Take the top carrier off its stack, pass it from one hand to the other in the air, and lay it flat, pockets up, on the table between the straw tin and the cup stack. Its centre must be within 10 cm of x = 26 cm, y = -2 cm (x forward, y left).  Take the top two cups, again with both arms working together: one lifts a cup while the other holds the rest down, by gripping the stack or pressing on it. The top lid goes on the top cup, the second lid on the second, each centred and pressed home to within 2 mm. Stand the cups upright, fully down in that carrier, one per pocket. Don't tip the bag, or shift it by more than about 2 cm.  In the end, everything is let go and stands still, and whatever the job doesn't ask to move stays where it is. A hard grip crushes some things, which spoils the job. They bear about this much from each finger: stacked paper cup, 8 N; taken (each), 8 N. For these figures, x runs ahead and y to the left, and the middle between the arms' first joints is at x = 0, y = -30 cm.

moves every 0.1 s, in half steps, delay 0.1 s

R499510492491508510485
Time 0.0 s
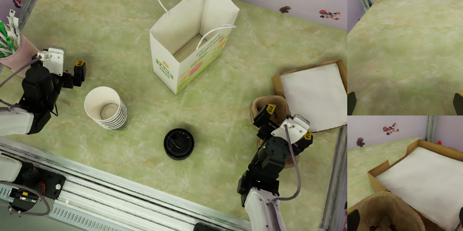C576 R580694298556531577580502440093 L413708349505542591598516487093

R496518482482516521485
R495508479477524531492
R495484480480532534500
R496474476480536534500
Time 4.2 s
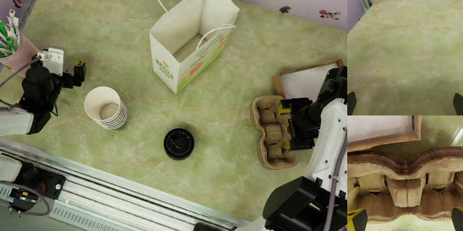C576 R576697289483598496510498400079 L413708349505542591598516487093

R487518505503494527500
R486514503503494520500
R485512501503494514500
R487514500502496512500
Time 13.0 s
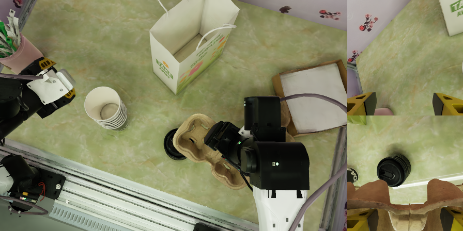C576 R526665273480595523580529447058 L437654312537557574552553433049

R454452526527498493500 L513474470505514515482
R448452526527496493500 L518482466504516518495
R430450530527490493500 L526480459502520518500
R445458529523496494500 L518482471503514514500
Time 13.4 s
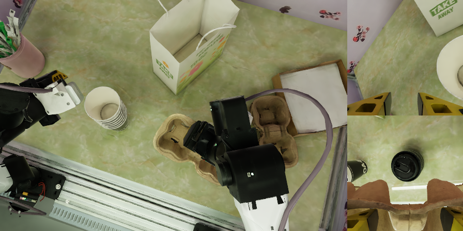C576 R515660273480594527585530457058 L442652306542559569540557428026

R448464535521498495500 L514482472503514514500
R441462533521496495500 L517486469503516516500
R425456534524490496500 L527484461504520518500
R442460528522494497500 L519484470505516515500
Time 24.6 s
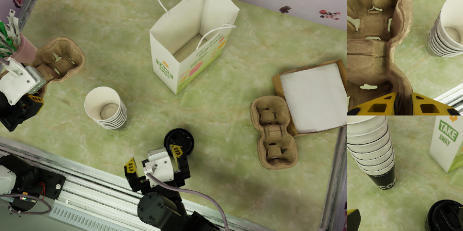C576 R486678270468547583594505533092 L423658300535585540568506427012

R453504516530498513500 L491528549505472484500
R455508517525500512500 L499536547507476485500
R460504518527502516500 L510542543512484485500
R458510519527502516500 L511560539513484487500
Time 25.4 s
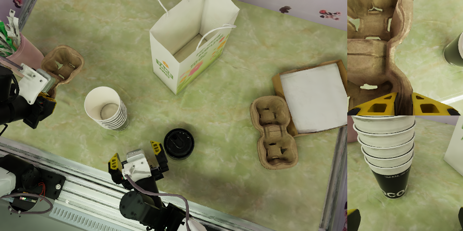C576 R472693276468534589594498534092 L419682306531585543582499443012

R479504512518506515500 L515532531515492495500
R477508514518506515500 L517540530515494495500
R473526513517506511500 L517556526513494495500
R476516510514504510500 L515542525511494496500
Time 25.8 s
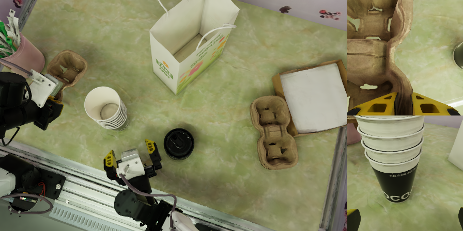C576 R468700278471529591595497532092 L420693306530585544584499446012

R474494511515504514500 L515528526513494495500
R471482514515504518500 L516520528515496495500
R472488512513504514500 L515526525511496496500
R477496508510502511500 L513524519510496499500
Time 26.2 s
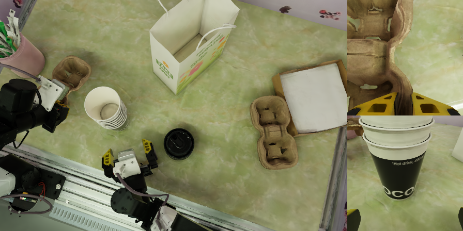C576 R465706279473526592596497529092 L420702307529584545585499448012

R483496506510502509500 L513516521510498499500
R485492505510502509500 L513512521509498497500
R486490503509500508500 L511510520508498497500
R486492503506500506500 L510510518506498498500
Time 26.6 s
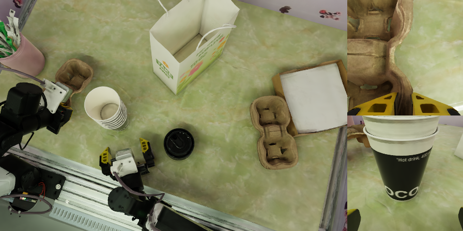C576 R463708281474524593596497528092 L421706307529584546586499448012

R488492502506500506500 L510508516506498500500
R488496502506500506500 L510510516506498500500
R489496499506500506500 L509506514506498500500
R491492499506500504500 L509502514506500500500
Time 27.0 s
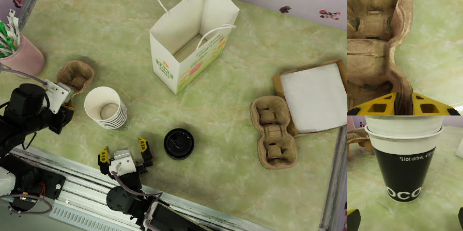C576 R462709281474524594596497527092 L421708307528584546586499449012

R493486498506498506500 L509496514508500497500
R493484498506498506500 L509496514508500497500
R495486498504498505500 L508496512506500500500
R495490498 L508494512506500500500
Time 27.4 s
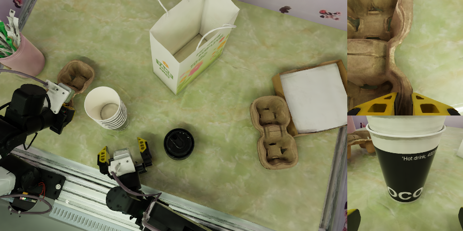C576 R461709281474522594596497527092 L421709307528584546586499449012

R497492497 L508494510
R497494499 L503496509
R499496498 L502496506
L501498504
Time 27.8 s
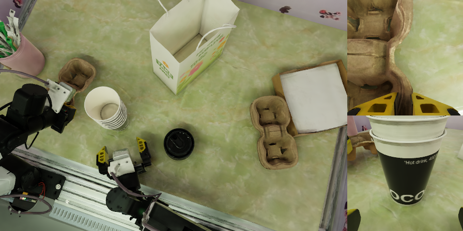C576 R460708281473521594596498527092 L422709309528583548586500449012

hold
hold
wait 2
R496494512507498502500 L501500502
R488486527515496506500 L501504504501500497500
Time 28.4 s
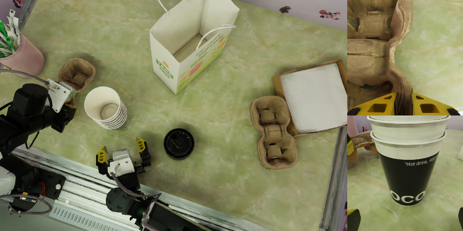C576 R460707281473520594596499528092 L422709309528583549586501449012

R485492543516496505500 L501508504
R481496557514496504500 L501510502
R481488549511496507500 L499514498
R479488543506496506500 L499516496
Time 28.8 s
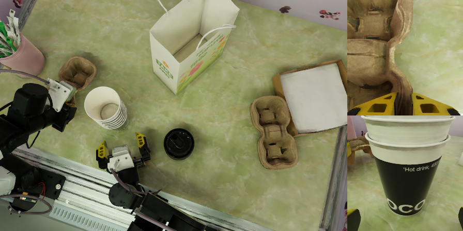C576 R460708286474515595596497527092 L422709310528582550586501449012

R479496537503494503500 L499516496
R481504538 L499514496
R487510530 L499512496
R488508525 L499512496
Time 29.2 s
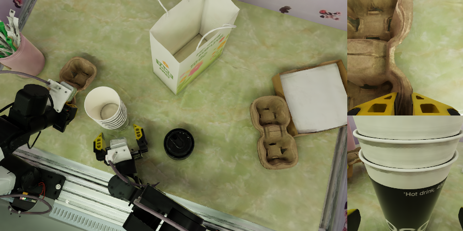C576 R458707292474512596596498526092 L422710310528582550586501449012

R487506523 L498514494
R486506526 L497516492
R488510527497498499500 L496514493
R488514527 L498514494496500501500
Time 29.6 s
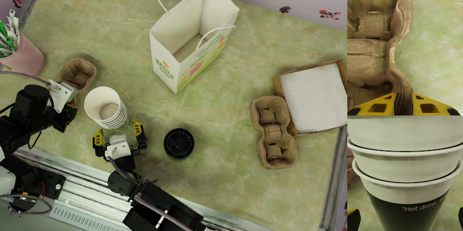C576 R457706294474511596596499527092 L422711310529582550586501449012

R490516527 L498512494
R493518522497496497500 L498512494
R494518515496496495500 L498508494
R493518511496496495500 L498508494
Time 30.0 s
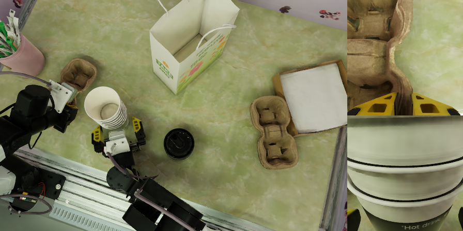C576 R457706297475510596597500526092 L422712310528582549586501449012

R492514509497496497500 L498508494
R492512509497496497500 L498508494
R492514509497496497500 L498508494
R494512508497496497500 L498506494
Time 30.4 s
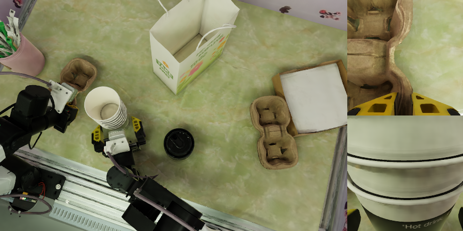C576 R456706297474510596597499526092 L422712309528582549586501449012

R498510505 L499504496
R499506503 L499504496
L497502497
L497502497
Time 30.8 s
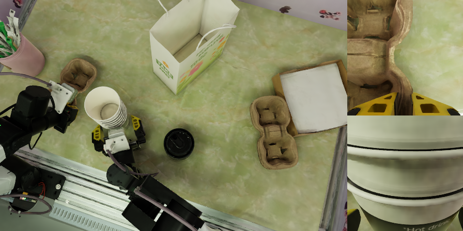C576 R456708298473512595596498527092 L422713309528582549586501449012

hold
hold
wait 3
R502500499500500500478 L499502498498500501516
R502500499500500500478 L499502498498502501516
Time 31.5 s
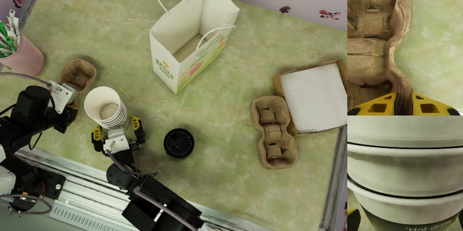C576 R456708298473512595596498528087 L422713309528583549586501449015

R502500499500500500489 L499502498500502500509
hold
hold
hold
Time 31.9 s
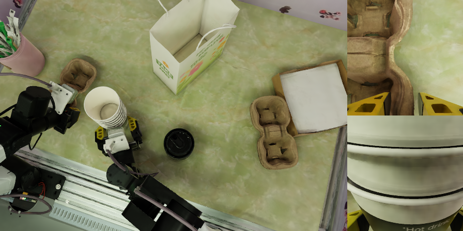C576 R456708298473512595596498528072 L422713309528583548586501449027

L494486487497500503500
L487474473491502505500
L483446468491502505500
L487418473492502503500
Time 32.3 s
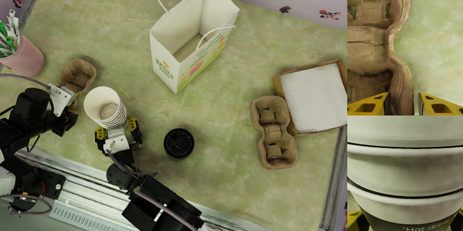C576 R456708298473512595596498528072 L420713306526585546586501449027

L492420484
L492420488
L489422487
L491408492496502501500
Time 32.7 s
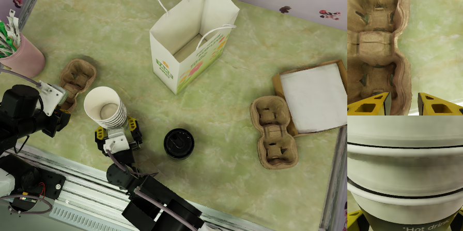C576 R456708298473512595596498528072 L419701304526586545586501449027

L496424495
L503428503498502501540
L508430510494502502540
L514410523496502501540
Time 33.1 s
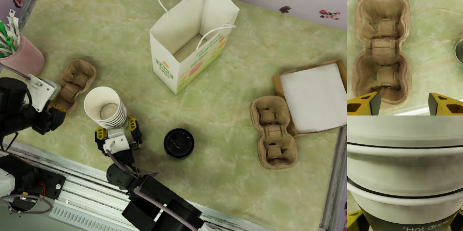C576 R456708298473512595596498528072 L418689304526585545586501448056

L514428523497502499527
L513432521496504501517
L515432518492504503500
L520412527492504503500
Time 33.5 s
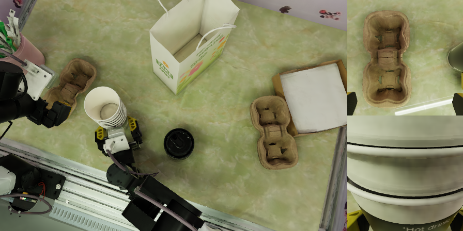C576 R456708298472512595596498528072 L420679308525587543585501447092

L531408523496508499500
L535414511494514500500
L540418501494518500500
L532444493494516502500
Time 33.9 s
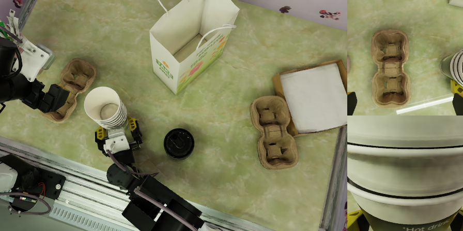C576 R456708298472512595596498528072 L424665313526587541584501446092

L543460471497522499500
L551472451497530499500
L557468449501532497500
L560462448504532494500
